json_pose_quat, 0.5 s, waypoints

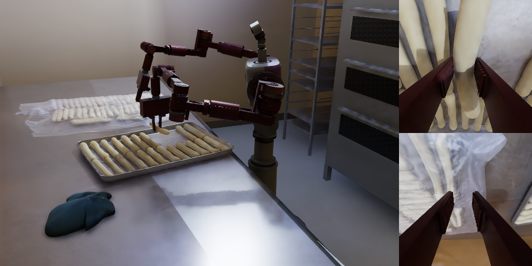R 720 -219 147, 28 9 -95, -31 95 -1, 25. L 557 76 77, 0 0 -100, -82 -57 0, 26. Base. Camera 177 2046 777, 8 -94 -34, -100 -8 0
{"right": {"position": [0.720, -0.219, 0.147], "rotation": [0.149, -0.157, 0.976, 0.021], "gripper": 0.025}, "left": {"position": [0.557, 0.076, 0.077], "rotation": [0.001, -0.886, 0.463, 0.001], "gripper": 0.026}, "base": [0.000, 0.000, 0.000]}

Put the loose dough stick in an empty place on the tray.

{"right": {"position": [0.720, -0.218, 0.146], "rotation": [0.149, -0.157, 0.976, 0.020], "gripper": 0.024}, "left": {"position": [0.559, 0.077, 0.063], "rotation": [-0.001, -0.887, 0.463, 0.000], "gripper": 0.025}, "base": [0.000, 0.000, 0.001]}
